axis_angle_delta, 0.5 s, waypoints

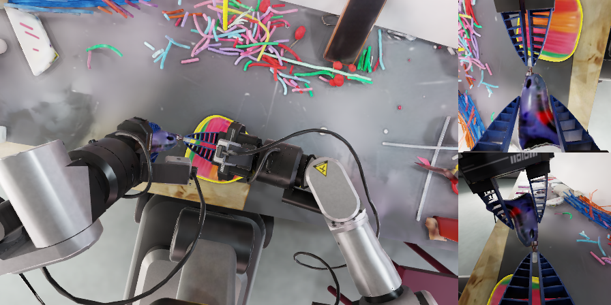R 277 96 102, 4 93 -37, 100 -4 0, 8. L 260 169 131, 25 -16 -96, -97 -6 -24, 51. Camera 297 63 699, -5 -9 -99, 21 -97 8

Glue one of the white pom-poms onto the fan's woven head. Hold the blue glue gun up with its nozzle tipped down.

right position: -0.4 -4.1 -0.9; rotation: -0.87 0.21 -0.44 6.8; gripper: 0.3
left position: 0.0 0.0 0.0; rotation: 0.48 -0.57 -0.67 0.1; gripper: 0.9
